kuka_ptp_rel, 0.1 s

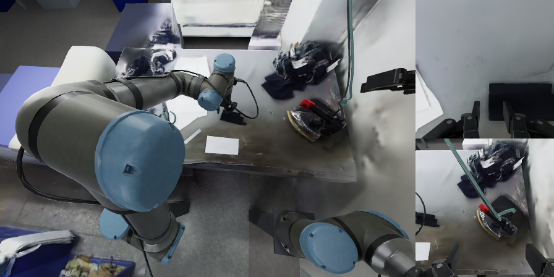R joints -73 -55 -111 -79 83 15, 373 -370 415, 46 0 -89, 0 -100 0, 88. L joints -107 -116 -104 -52 91 -6, 515 16 33, -1 -1 -100, -19 -98 1, 36. Camera 85 -6 752, 36 11 -93, 11 -99 -7

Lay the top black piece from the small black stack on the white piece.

L: PTP_REL {A1 -0.04, A2 -0.09, A3 -0.21, A4 0.43, A5 0.07, A6 -0.04}
L: GRIP(0.3)
